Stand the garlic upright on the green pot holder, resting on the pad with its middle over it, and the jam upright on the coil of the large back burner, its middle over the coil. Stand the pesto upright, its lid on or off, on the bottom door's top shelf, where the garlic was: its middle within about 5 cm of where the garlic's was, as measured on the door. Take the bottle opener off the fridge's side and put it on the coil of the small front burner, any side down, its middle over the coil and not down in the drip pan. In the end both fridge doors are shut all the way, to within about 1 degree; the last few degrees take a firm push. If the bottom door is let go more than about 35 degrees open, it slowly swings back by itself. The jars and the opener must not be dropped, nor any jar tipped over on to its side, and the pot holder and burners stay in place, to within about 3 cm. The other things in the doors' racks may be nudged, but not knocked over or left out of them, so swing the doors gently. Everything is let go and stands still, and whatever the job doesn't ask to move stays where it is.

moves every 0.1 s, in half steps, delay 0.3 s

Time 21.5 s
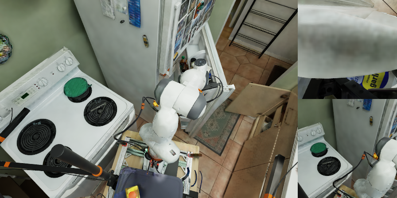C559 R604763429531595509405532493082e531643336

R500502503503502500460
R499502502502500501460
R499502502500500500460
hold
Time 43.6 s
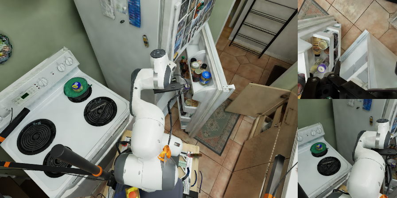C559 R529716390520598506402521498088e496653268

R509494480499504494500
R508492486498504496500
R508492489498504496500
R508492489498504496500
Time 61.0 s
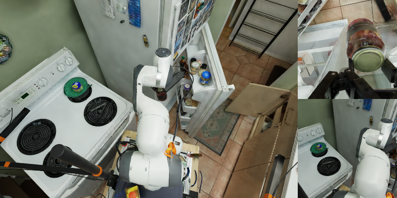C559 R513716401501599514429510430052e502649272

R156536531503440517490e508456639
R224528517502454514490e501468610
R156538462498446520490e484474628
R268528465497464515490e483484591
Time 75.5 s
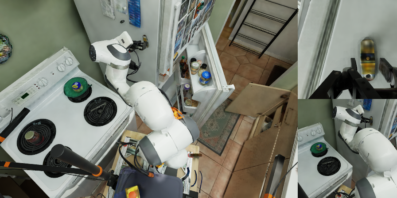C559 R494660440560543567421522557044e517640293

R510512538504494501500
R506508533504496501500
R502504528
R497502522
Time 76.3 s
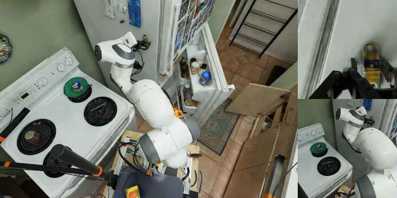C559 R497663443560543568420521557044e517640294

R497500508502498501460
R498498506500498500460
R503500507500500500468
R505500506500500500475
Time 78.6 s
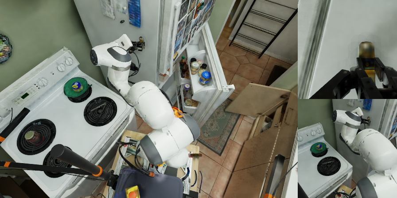C559 R490662441557540572418520554025e518640293

R490506452494504501490
R494506457494504501490
R496506461494504501490
R499506463496504502490
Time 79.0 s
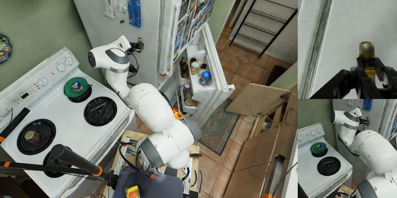C559 R489662439557540572418520554025e518640292

R500506466496506502490
R500506466496506502490
R499502470
R499500480
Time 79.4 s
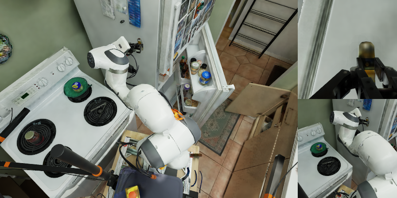C559 R488662437557540572418520554025e519640291

R501500491
hold
hold
hold
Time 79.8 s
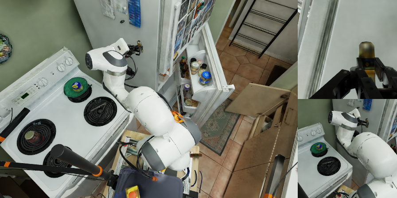C559 R488662433558541570419520556025e519641289

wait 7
R489506505497498500490e497498505
R461524504493494503490e492496514
R416552502486486510490e486492527
R360586498479480517490e478488546
R309618486471472524490e468484563
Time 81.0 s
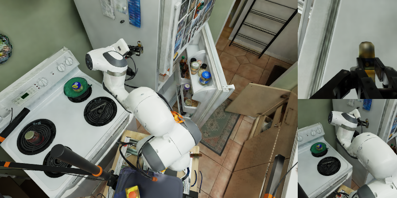C559 R488663433559542569420520556025e519641289

R266646468463468528490e458482581
R321608477472478522490e466486566
R300622455466478525490e456488577
R272644424457476531490e446492584
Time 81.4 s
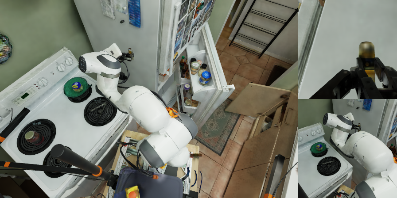C559 R469677430548554569413519545025e516640294

R316612435467482526490e456494567
R288634398459480527490e445498576
R267652355449480531490e433504582
R315616381458486525490e444504566
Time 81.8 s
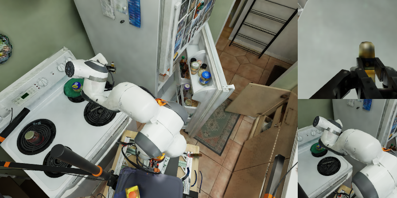C559 R440698421532573561406516530025e510638303

R300628339450486526490e432510572
R293634297440488526490e421518574
R338600338452492523490e437516559
R334604301447492519490e426524561
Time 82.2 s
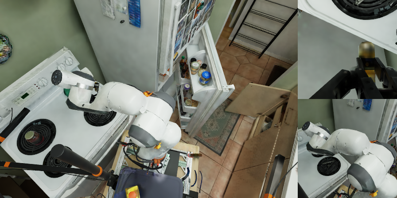C559 R411719401516588544402510516025e502638312

R337602269439496518490e417530559
R376574318451498514490e435526547
R378572293448500512490e428532547
R389564278444502510490e426536543
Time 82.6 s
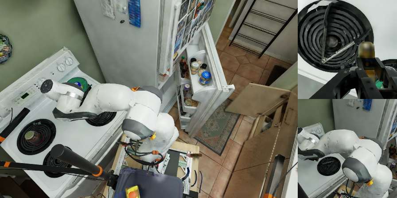C559 R386737372504598518400503507025e493640320

R391558251437504507490e420542542
R420540317455506505490e438534530
R431530333457508502490e442534528
R444520353461508500490e448532522
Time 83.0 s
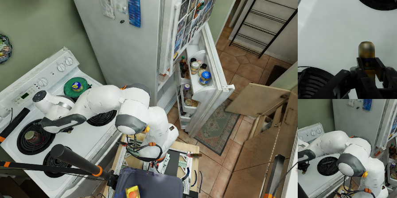C559 R370748339498599489400499504025e484644326

R451514364464508499490e453530518
R461510395474508499490e462524513
R473506437486508500490e474516509
R482502470494508498490
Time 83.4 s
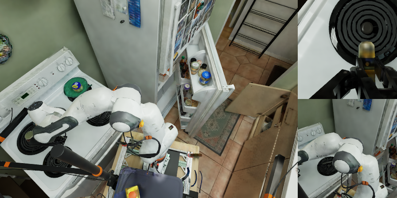C559 R361753312497594466400499504025e476648330

R488500486497508498490
R490498490498506499490
R491498491500506497490
R494498491500506497490
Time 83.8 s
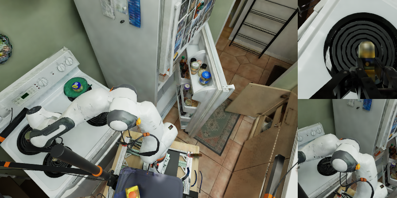C559 R358754303497591458400499505025e473651331

R496500492
R497500493
R498502496
hold
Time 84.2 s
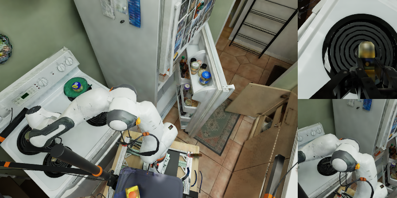C559 R358754302497591458400500506025e472651332

hold
hold
R499502504
R501500506
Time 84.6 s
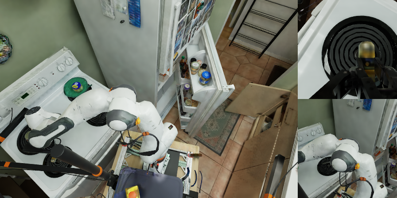C559 R357754301497590457400500508025e472651332

R501500506
R501502506
R502502504
R502502504
R502502504
hold
R500528493
R498554482
R498566479
R498568479
R499556487
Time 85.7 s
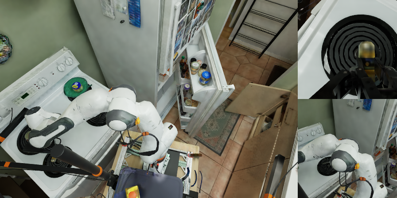C559 R357755301497591458400500507025e471652332

R501542496
R501532498
R502526501
R504518501
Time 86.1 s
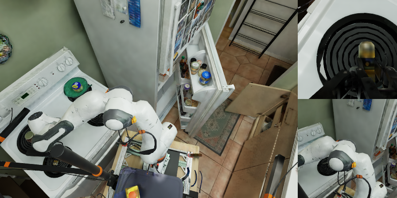C559 R357764298498590457400501506025e467655333

R504512501
R504506501
R504506501
R504506501502502501525
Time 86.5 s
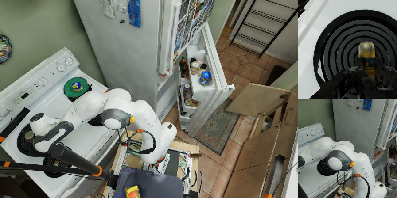C559 R356767298498590457400501507025e466656334

R504506501502502501525
R506506499502502501525
R506504499502502501517
R507502500500502500509
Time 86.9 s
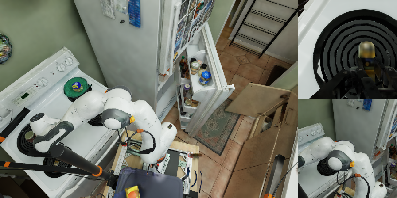C559 R356767298498590457400501507029e466656334

R507498500
R507498500
R507498500
R507498500
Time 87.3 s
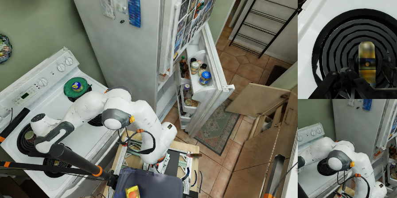C559 R356768298497590457400500508050e466656334

R507498500
R507500500
R504500501
R510462510498500503512
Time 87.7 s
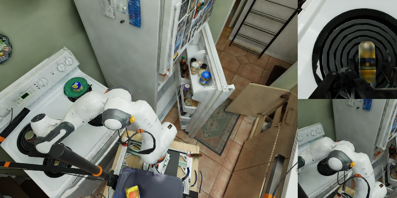C559 R356768298496591458400500508050e466656334

R513424519497498505512
R528408527492496519509
R540406530488492531500
R556418532487490540500
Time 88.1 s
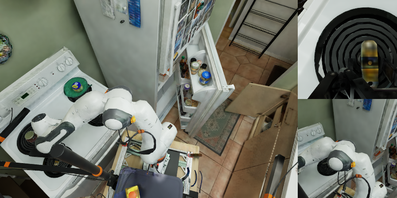C559 R357767299496591458400500509057e468654333

R561432535490490546500
R562440536491490548500
R560442537493492549500
R539454525499494536500
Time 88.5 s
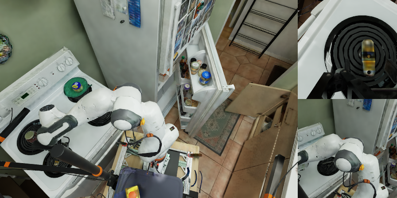C559 R362755303486585450401488508062e479647330

R522464510503494524500
R505470493504492512500
R494472484500492510500
R487472484499492509500
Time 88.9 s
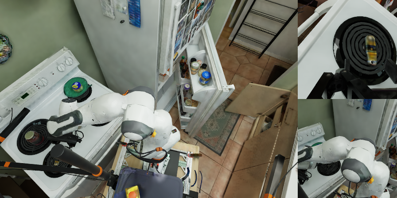C559 R371750309470579446405470508062e491641319

R483472486497492508500
R485476490498494506500
R486478492497496505500
R489484495
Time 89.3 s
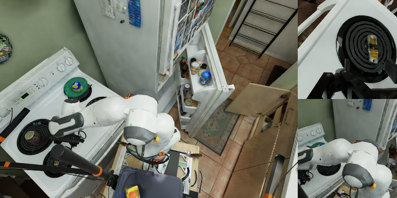C559 R372750309469579447406467506062e493640315

R492490497
R496496499
hold
hold
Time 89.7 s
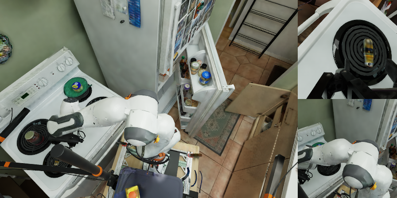C559 R371747308468578446406465505062e493640315

hold
hold
hold
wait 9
R500498517e503500500
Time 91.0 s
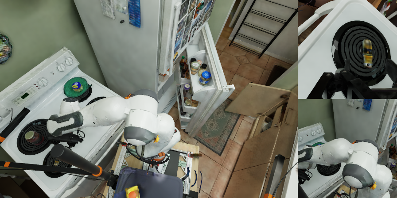C559 R371747308468578445406465505062e493640315

R508490562505502503500e508498496
R526474630510504507500e518496488
R555456704516506511500e532492476
R595432769524508514500e541490458
R587444707522506510500e536492459
R626426722525506510500e537494443
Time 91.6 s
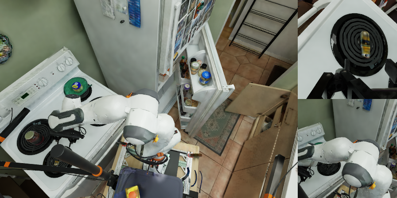C559 R371745318465577447407463507062e494640315

R672408732532506510500e535496425
R646426675527504507500e528498432
R696402691530508509500e524502417
R742386681535510510500e515508405
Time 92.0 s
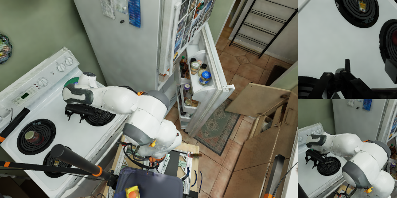C559 R384736355456578456411455509062e498639313

R697410630528506505500e510508419
R739392616533508506500e498514408
R763382584537508506500e484522401
R708410552529506503500e484520418
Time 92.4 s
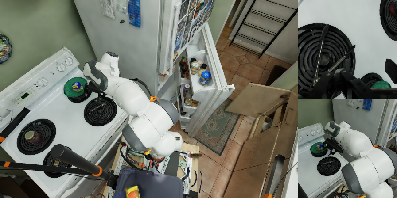C559 R412722386448580469415448508062e501639304

R730396527533508506500e471526412
R732396493535508502500e457534411
R744392465539508503500e444542409
R729394441540508501500e436546414
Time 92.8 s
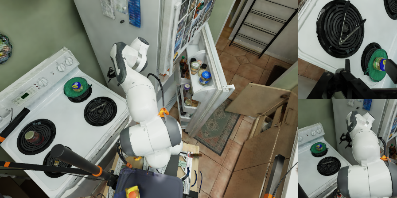C559 R446706402442580484419442505062e500641294

R688410424536508501500e433546424
R636436424531506497500e442542440
R584466439522502496500e455534456
R545492460513500495500e472522471
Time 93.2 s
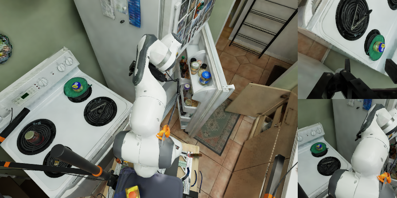C559 R480689400438579501422438498062e494644285

R522508476506498495500
R513514485
R512514486
R514514488
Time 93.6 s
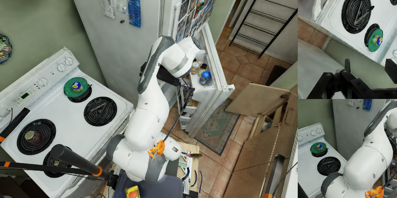C559 R493681393438578511422438494062e488649279

R514512488
R510510490
R507504493
R503502495
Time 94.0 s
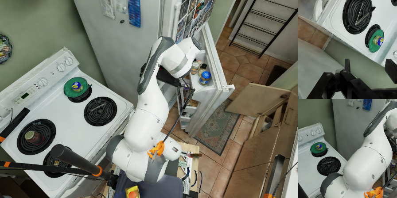C559 R493681392439578510421439493062e487649279

R502500497
hold
hold
hold
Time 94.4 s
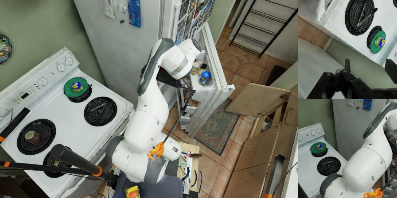C559 R494682391439579511420440492062e487649278

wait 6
R526506518512494496500
R550512533526486494500
R573518546537480492500
R581522552542478493500
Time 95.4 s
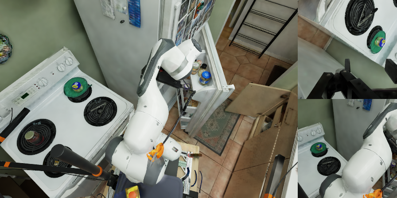C559 R495682391440579511420440492062e487650278

R583524553542476493500
R582524554543476491500
R580522556544476489500
R579522555544476489500
